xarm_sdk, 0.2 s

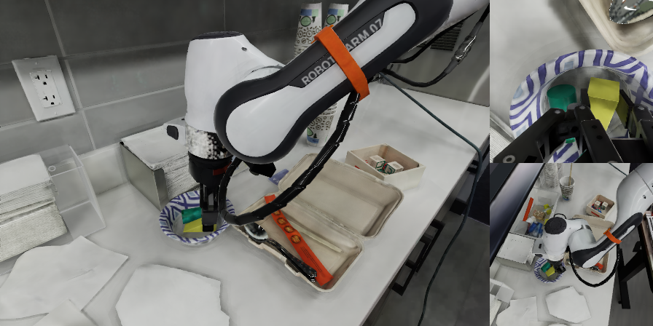R 673 194 33, 8 7 -99, -66 75 0, 32. Camera 393 495 431, 45 -71 -54, -84 -54 1
arm.set_servo_cartesian([672.6, 193.6, 32.7, -180.0, 5.8, -138.7])
arm.set_gripper_position(306)

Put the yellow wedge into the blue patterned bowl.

arm.set_servo_cartesian([672.7, 193.8, 32.7, -180.0, 5.8, -138.7])
arm.set_gripper_position(429)
